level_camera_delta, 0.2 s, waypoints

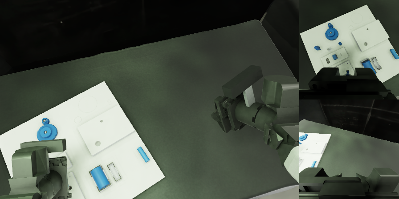R 195 620 258, -47 64 61, 80 0 60, 48. L -230 688 70, -4 90 43, 100 0 9, 10. Camera 754, 0 90 43, 100 0 0

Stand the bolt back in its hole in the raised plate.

R500500500499500500499 L512467529504500501490
